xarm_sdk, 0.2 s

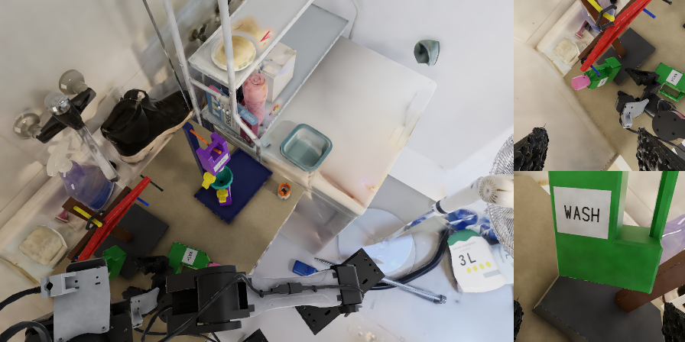R 313 227 134, 86 47 -20, 48 -61 63, 90. L 202 214 510, 65 7 -76, -33 -87 -36, 58. Camera 71 30 987, 32 -23 -92, -58 -81 0
right.set_servo_cartesian([313.0, 227.0, 134.0, 107.5, -48.6, 105.3])
right.set_gripper_position(811)
left.set_servo_cartesian([202.1, 214.2, 509.9, -154.5, -32.6, -35.4])
left.set_gripper_position(525)

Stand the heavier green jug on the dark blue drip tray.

right.set_servo_cartesian([318.6, 235.4, 148.9, 103.9, -50.3, 108.3])
right.set_gripper_position(817)
left.set_servo_cartesian([202.1, 214.1, 510.1, -154.4, -32.6, -35.3])
left.set_gripper_position(529)
